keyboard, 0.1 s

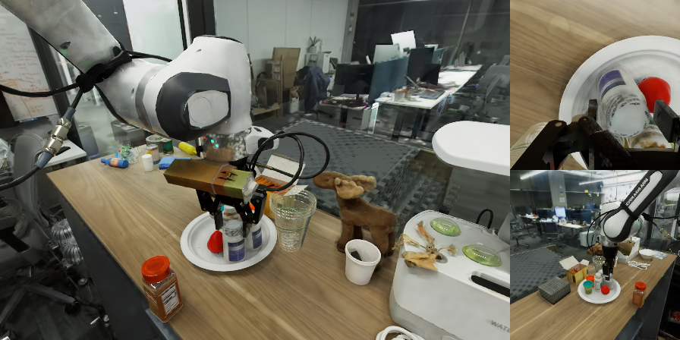R -52 343 420, 0 100 0, -92 0 38, 53. Camera 423, -1 45 89, 100 2 0

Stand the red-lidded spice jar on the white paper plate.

> a2 r8 s3 x1
